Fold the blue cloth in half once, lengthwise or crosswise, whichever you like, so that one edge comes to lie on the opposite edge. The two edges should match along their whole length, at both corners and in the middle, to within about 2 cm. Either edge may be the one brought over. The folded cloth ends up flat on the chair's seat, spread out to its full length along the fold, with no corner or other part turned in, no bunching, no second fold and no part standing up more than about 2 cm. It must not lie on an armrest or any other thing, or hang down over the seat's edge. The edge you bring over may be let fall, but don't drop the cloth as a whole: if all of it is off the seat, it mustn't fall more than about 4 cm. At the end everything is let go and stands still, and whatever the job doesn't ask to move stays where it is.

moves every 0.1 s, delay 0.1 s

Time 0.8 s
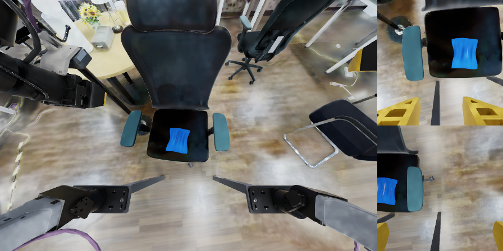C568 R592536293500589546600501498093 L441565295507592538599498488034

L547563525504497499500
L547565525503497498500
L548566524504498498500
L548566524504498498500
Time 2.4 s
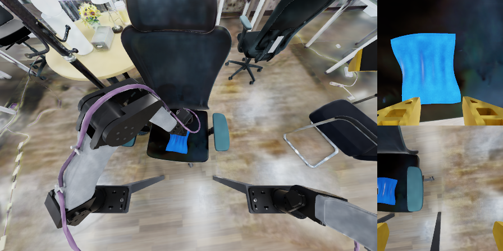C568 R592536293500589546600501498093 L492666307509596526597497478034

L522576503497504496500
L515567499497504497500
L512560498497504498500
L508546496497504498500
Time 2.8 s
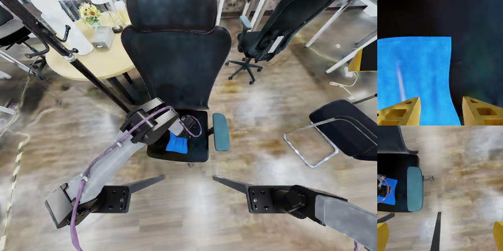C568 R592536293500589546600501498093 L497690310512596525597494476034

L506536495497504499500
L503522493497504500500
L502513493497503500500
L500509491497503501500
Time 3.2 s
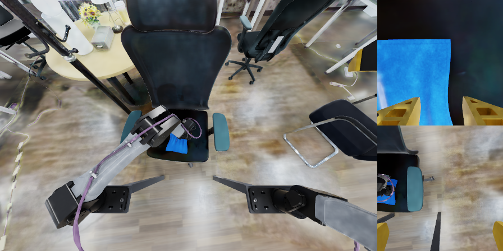C568 R592536293500589546600501498093 L499699311514596525597492475034

L499508491497503501500
L499508491497503501500
L499508491497503501500
L498508491497503501500
L497507491497502501500
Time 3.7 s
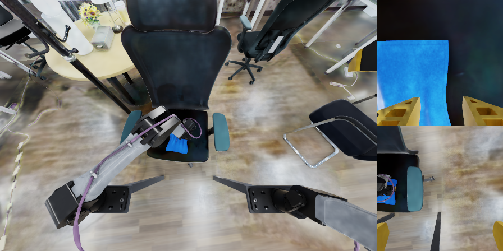C568 R592536293500589546600501498093 L500700310515596524596492474034

L497504494497501501500
L499501497
hold
hold
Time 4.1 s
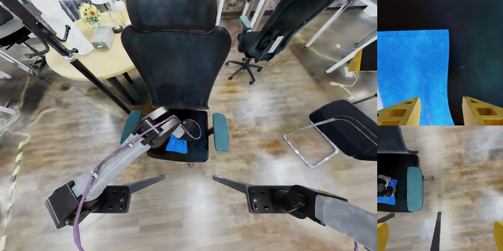C568 R592536293500589546600501498093 L499702308514597521596492473034

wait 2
L501502500
L501505500
L501507499
L500509497
L499510495
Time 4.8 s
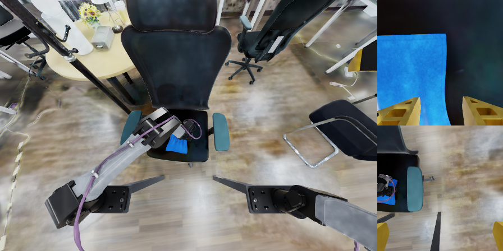C568 R592536293500589546600501498093 L500702309515596522596491473034

L500509496
L500509497
L500509498
L500508498
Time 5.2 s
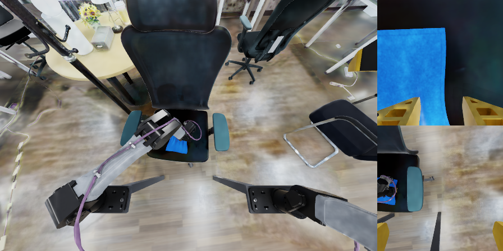C568 R592536293500589546600501498093 L500705308515596521596491472034

L499509497
L499510498
L499509499
L498509499
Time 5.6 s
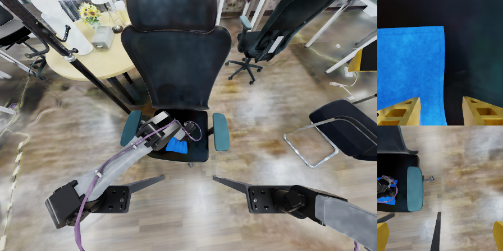C568 R592536293500589546600501498093 L501708308515596522595491472034

L498509499
L498508499
L497510498
L500500500500500500500
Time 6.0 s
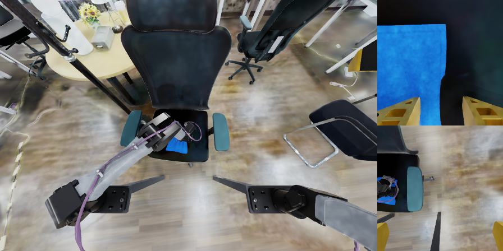C568 R592536293500589546600501498093 L501710308515597521595491472034

L500500500
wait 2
L500497500
L500494500
L500494500
L499494500
L500494500
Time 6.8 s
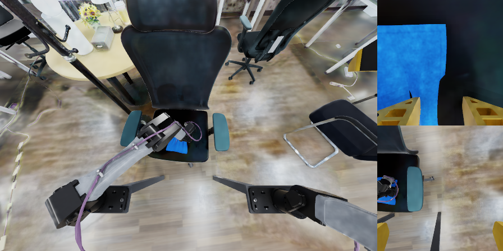C568 R592536293500589546600501498093 L501710308515597521595492472034

L499494500
L499494499
L500494500
L500494500
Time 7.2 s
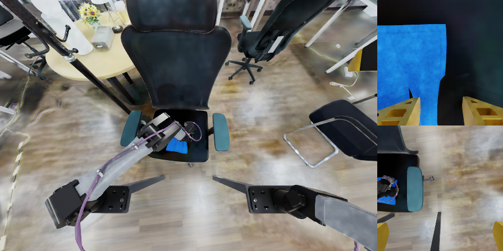C568 R592536293500589546600501498093 L501710308515597521595491471034

L499494500
L499494500
L499494499
L500494500
L500494500
L498490498
L497486496500498501500
L497486497
L499487499
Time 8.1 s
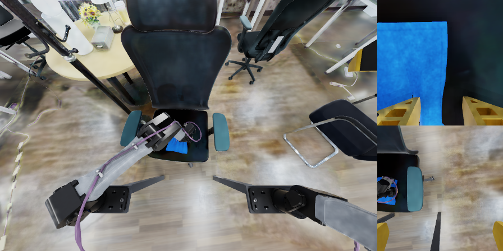C568 R592536293500589546600501498093 L500709307515597521595491471034

L503491504
L504494505
L504493506
L504493506
L504493506
L504493506
L504493506
L504493506
L504493505
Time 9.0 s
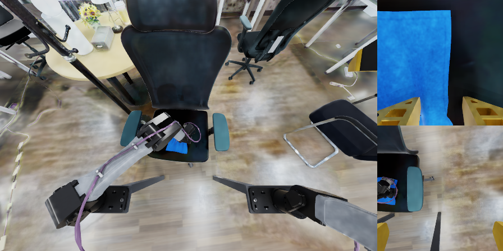C568 R592536293500589546600501498093 L499709306514597520596492472034

L504493505
L504494505
L504494505
L504494505
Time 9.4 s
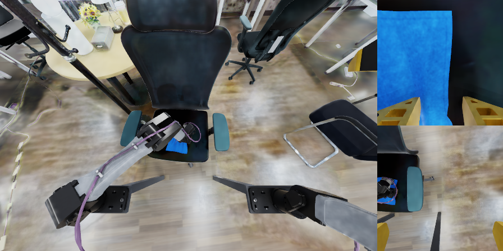C568 R592536293500589546600501498093 L499709306514597520596492473034

L504495505
L503495505
L502497505
L501498504
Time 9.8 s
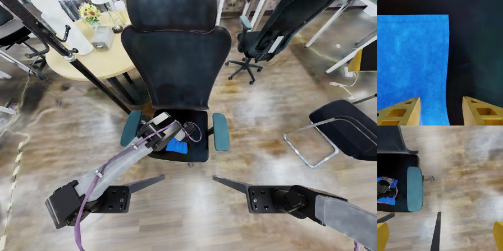C568 R592536293500589546600501498093 L500708306514597520596491473034

L499499503
L499500502
L499500502
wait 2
L499500501500500500495
L499500500500500500495
L499500500500500500494
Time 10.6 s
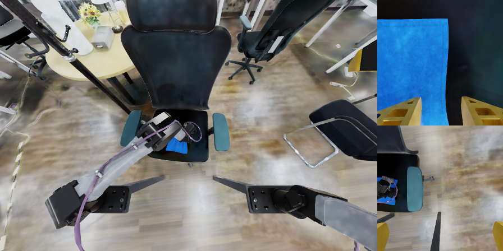C568 R592536293500589546600501498093 L500708306514597521596492473031

L500500500500500500494
L499500500500500500494
L500500500500500500494
L500500499500500500494
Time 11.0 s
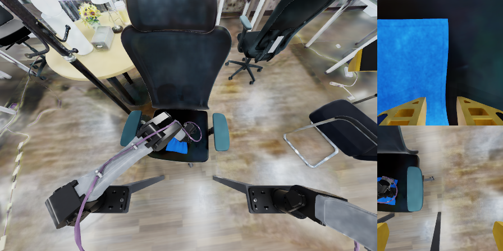C568 R592536293500589546600501498093 L500708306514597521596492473022

L500500499500500500494
L500500500500500500494
L499500500500500500494
L499500500500500500494
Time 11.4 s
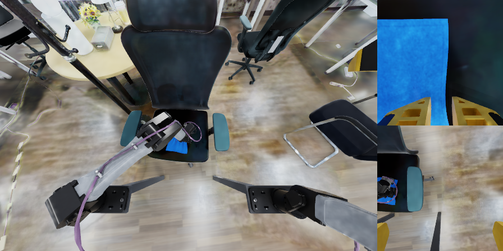C568 R592536293500589546600501498093 L500708306514597521596492473014

L500500499500500500495
L500501499500500500495
L499501499500500500495
L499500500500500500495
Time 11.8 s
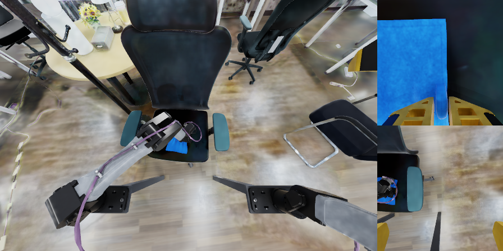C568 R592536293500589546600501498093 L500708306514597521596492473009

L499501500500500500507
hold
hold
hold
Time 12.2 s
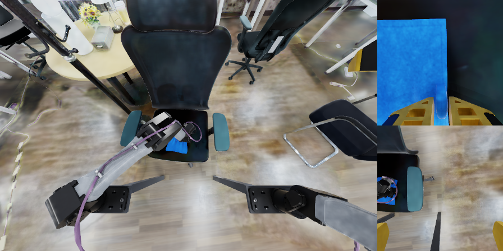C568 R592536293500589546600501498093 L500708306514597521596492473009

hold
L500500499500500500525
L500500499500500500525
L500500499500500500515
L500500500
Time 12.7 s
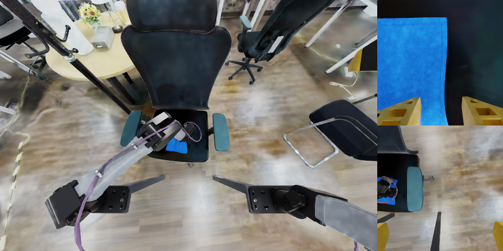C568 R592536293500589546600501498093 L500708306514597521596492473033

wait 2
L500498501
L501497501
L501497501
L503497502
L502497503
